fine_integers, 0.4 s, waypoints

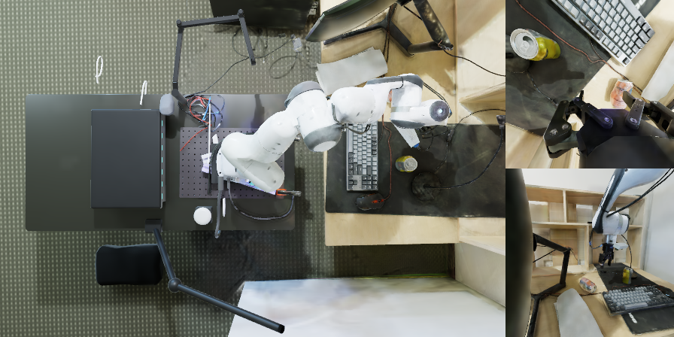R 623 189 149, 5 6 -100, -60 80 2, 88. Camera 4 -25 1945, 0 0 -100, 100 1 0
62300,18911,14943,-9713,29176,710,8779

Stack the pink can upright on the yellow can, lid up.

61391,31556,10368,-9118,29029,573,8777
